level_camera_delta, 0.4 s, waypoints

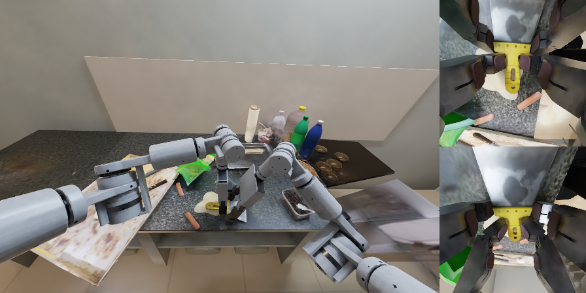R 73 733 438, -39 92 4, -12 -1 -99, 90. L 43 717 438, 6 100 1, -4 1 -100, 26. Base. Camera 752, 2 60 80, 100 -4 0

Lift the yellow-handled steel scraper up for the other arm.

R501503497499499500487 L500500500500500500499 B500500500
